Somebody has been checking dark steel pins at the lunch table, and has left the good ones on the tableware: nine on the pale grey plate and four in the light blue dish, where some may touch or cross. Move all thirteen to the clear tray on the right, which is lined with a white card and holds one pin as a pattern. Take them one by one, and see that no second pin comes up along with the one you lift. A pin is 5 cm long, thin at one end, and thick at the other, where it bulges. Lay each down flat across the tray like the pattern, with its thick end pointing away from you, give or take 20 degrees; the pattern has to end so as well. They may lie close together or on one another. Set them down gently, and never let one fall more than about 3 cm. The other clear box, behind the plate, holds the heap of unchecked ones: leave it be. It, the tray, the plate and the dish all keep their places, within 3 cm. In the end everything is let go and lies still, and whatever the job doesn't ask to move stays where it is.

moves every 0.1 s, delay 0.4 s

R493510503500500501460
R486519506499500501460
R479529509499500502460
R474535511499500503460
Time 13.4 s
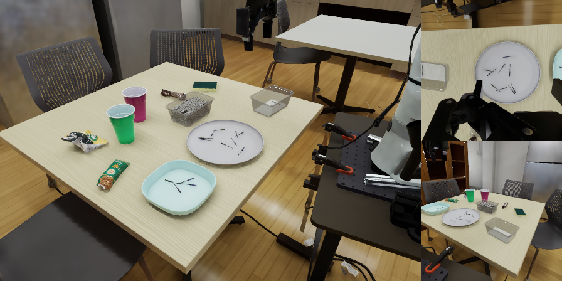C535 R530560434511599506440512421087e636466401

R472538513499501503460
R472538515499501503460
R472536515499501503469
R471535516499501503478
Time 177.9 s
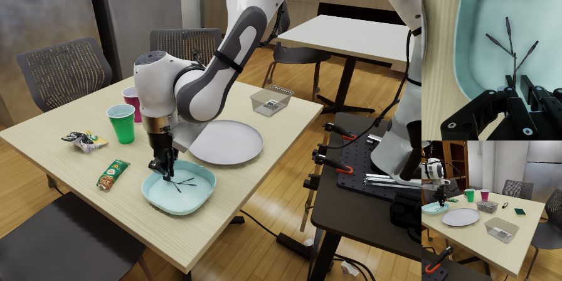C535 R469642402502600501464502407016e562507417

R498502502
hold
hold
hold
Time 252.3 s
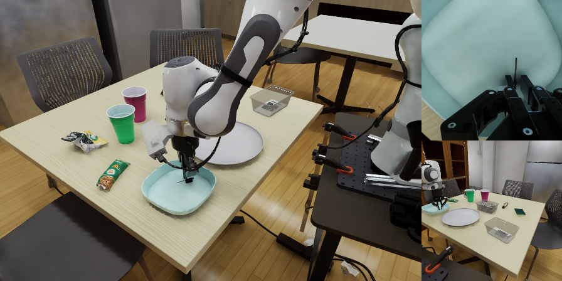C535 R483645403500600500463500593016e567500394

R502499500
R502499500
R502500500
R501500500
R501500500500501500485
R501500500500501500485
R501500500500501500487
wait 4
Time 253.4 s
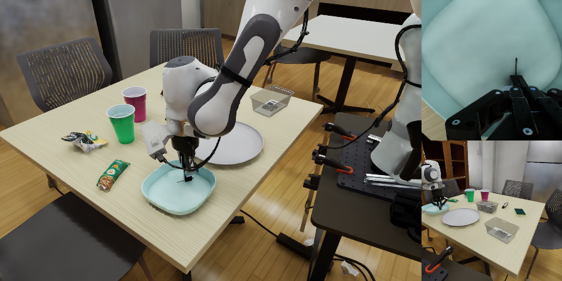C535 R483645403500600500463500593004e567500394

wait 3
R501494500
R501488500
R501480500
R501473499e513485493
R502470499e515484493
R503470497
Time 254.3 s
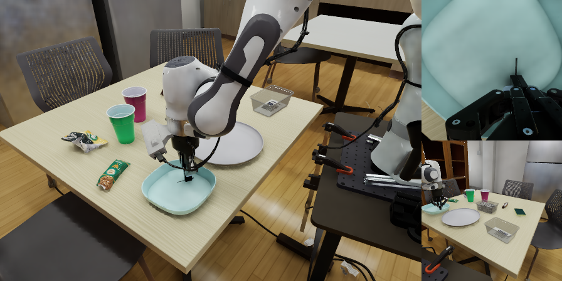C535 R483645403500600500464500593003e567499394

R504478496
R504487497
R505493499
R504497499
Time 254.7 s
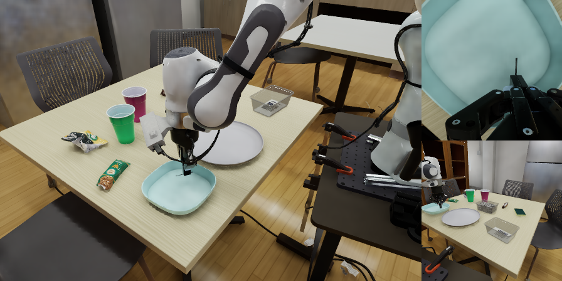C535 R482638404498600501465499594003e570496393

R503498499
R502497498
R501497499
R500497499
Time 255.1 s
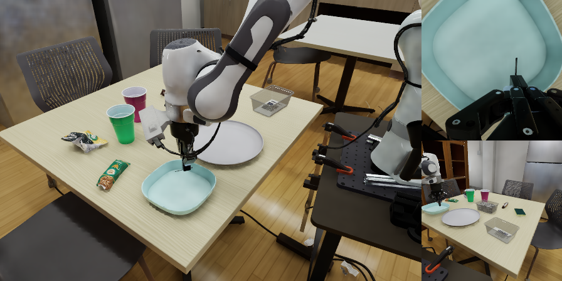C535 R483636404498600501465499594003e572494393

R499498500
R498499500
hold
R498501500
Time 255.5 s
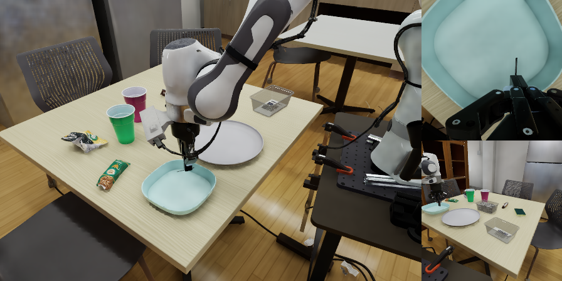C535 R484635403500600500465500594003e572494393

R498501500
R498501500
R498501500
hold
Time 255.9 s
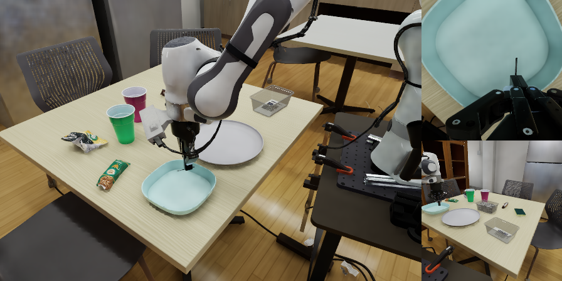C535 R484635403500600500464500593003e572493393

hold
R499502501
R499502501
R507500511500495500497
R514499522500490500497
R522497533500485500497
R529495539500482500497
R532491540500481501497
R533488538500479502497
R534487536500479502497
